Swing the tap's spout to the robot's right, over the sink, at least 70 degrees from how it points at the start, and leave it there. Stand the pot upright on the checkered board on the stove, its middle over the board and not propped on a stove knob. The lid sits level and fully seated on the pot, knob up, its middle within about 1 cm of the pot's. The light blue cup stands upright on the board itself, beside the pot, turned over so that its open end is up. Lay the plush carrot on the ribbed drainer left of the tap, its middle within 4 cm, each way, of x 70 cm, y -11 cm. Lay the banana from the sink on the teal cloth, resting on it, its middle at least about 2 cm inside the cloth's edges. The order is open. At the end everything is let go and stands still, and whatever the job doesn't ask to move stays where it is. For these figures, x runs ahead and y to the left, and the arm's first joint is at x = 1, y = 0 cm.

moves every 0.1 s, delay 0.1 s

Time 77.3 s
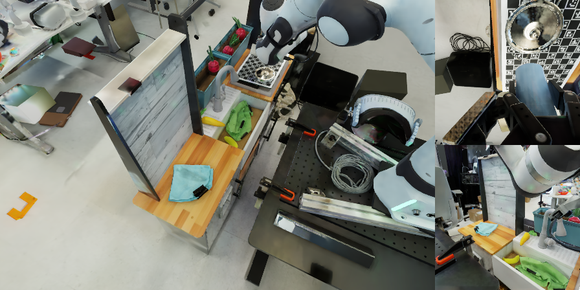C556 R565671496523585547409502541044e571554372

R529552569511498492490
R524557550506499496490
R520553538503499498490
R514537525
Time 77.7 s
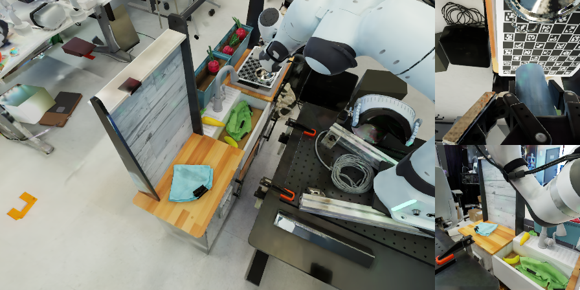C556 R571681513529577557408505540044e572574379

R510521517
R509509512
R510504508
R512503505
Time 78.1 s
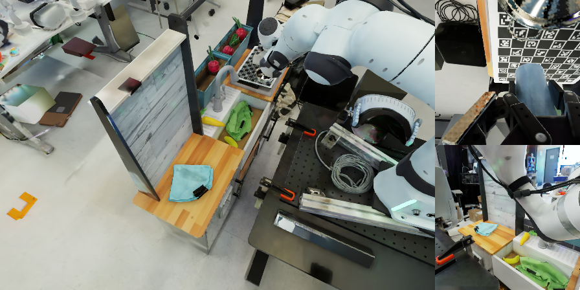C556 R572688517528576559408505538044e575583382

R511504502
R506505498
R501505496
R498503495
